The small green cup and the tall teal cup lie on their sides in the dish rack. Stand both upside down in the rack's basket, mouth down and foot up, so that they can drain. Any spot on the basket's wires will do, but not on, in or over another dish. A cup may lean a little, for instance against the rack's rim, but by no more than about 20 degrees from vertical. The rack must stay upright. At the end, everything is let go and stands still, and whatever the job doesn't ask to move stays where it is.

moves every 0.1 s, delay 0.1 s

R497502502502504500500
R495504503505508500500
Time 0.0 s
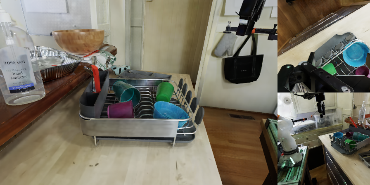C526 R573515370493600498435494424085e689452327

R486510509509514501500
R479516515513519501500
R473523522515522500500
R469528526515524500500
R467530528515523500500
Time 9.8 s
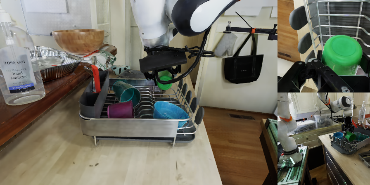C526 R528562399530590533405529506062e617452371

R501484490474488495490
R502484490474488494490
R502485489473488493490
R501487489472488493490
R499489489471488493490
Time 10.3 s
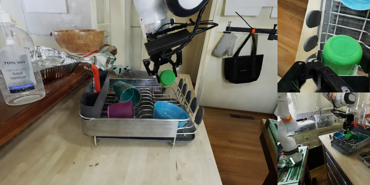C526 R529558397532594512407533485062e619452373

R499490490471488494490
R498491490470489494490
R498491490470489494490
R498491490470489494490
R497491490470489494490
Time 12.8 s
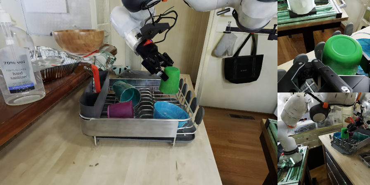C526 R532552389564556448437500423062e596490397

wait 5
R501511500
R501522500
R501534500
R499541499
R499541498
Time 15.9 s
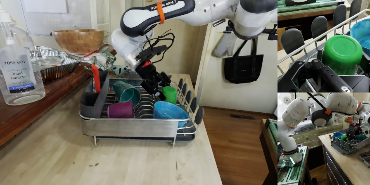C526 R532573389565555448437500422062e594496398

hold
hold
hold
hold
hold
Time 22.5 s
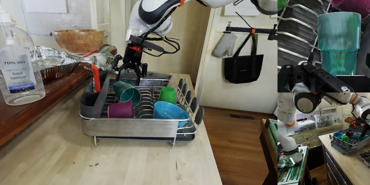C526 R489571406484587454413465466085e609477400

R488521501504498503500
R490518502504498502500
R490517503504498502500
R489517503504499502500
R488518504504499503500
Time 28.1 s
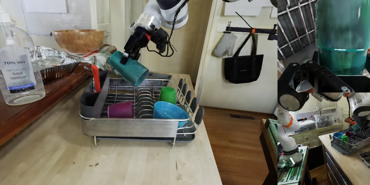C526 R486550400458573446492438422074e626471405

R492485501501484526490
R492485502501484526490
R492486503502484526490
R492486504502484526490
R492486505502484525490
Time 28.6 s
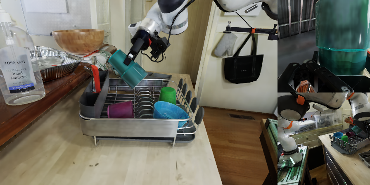C526 R486549398454563438527443422074e629479413

R492485506502483525490
R492485507502483525490
R493484508502482525490
R494484509501482525490
R494485510501483525490
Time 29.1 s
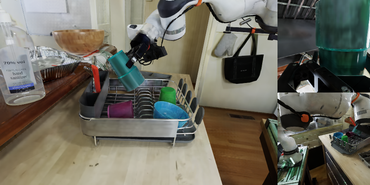C526 R485549396454554430557457430074e630489418

R493486510501483525490
R493487510502483525490
R492487510502483525490
R491488510502483525490
R491488510502483525490
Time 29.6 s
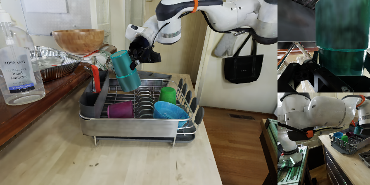C526 R485549396459545421581478445074e628499422

R491489511502483525490
R491489511500488519490
R491489512499494513490
R493489512499498508490
R495488512499500506490
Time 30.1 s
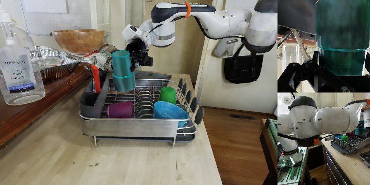C526 R484549395465539415592496460074e623507422

R497488512500500505490
R497488512500500504490
R498491511500500503490
R498495507
R498499503
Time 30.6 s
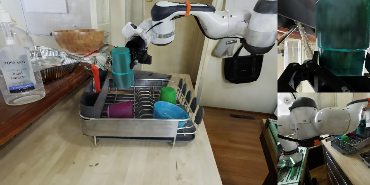C526 R483547398464538415592499460074e623508422

hold
R499501498
hold
hold
hold
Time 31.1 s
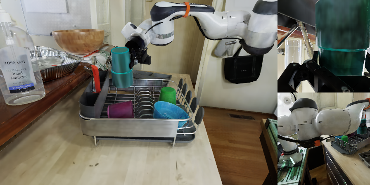C526 R482546398463537415592500461074e622509422

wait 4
R501511500
R501523500
R501534500
R500538499
R498536498
R496531498
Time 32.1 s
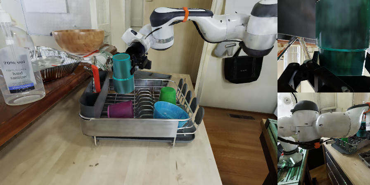C526 R484554399464537414592499461074e622511422

R494525499
R493520500
R492517501
R493515501
R493512501e495496497
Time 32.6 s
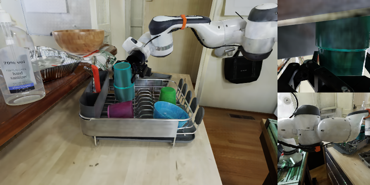C526 R484561398465537414593499462074e621515422

R493512501e495496497
R493512501
R493511501
R493507500
R493504500
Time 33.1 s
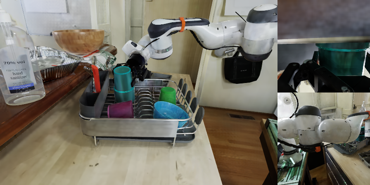C526 R484565398465538414593500462074e621516422

R493503500
R493503500
R493503500
R494503500
R497502500
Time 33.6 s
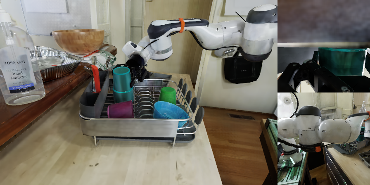C526 R483566398464536414592500461074e620516422

R499502501
R500502501
R501502501
R501502501
R501502501
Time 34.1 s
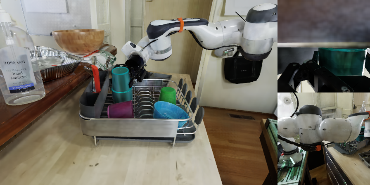C526 R482566398463537415592500460074e619515421

R501502501
R501502501
R501502501
R501502501
R501502501
R501502501500500500514
R501502501500500500511
R502502501500500500511
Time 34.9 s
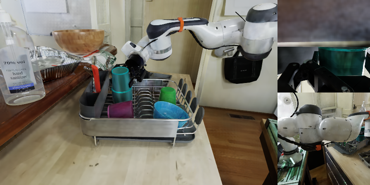C526 R482566398463537415592500460077e619515421

R501499500500500500505
R501492499
R501488501
R505484509
R508480516
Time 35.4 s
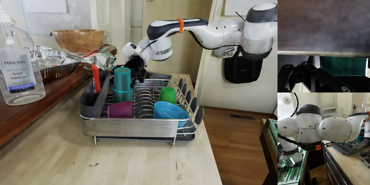C526 R483568400463538416592500460085e620514421

R514466526
R520454533e509482501
R522441533497498499500e509477500
R521434531497498499500
R518429524498498499500
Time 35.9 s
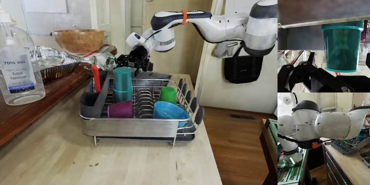C526 R486556411461539416591502459085e622510422

R515429519497498498500
R511449509497498497500
R508469503496499497500
R506486498495499497500
R504494495495499497500
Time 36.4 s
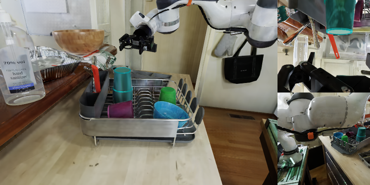C526 R490538419461541417591504459085e623502421

R504496495494499498500
R504496495494499498500
R503496497495499498500
R502497499496499499500
R500497500
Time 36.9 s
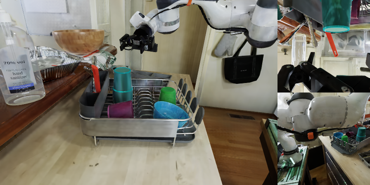C526 R491537417463539416592500460085e623502421

R499497500
R498498500
R498498499
hold
hold
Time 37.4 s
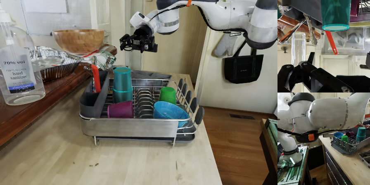C526 R491536417463537415592500460085e622503421

hold
hold
hold
hold
hold
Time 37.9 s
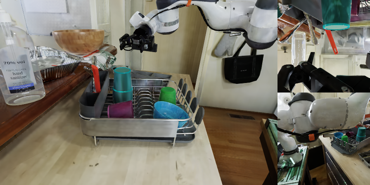C526 R491536417463537415592500460085e622503421

hold
hold
hold
hold
hold
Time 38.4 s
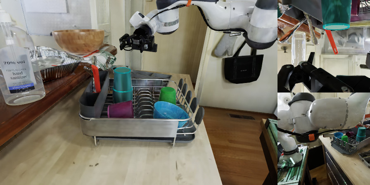C526 R491536417463537415592500460085e622503421

hold
hold
hold
hold
hold
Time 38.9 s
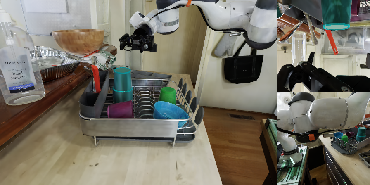C526 R491536417463537415592500460085e622503421

done
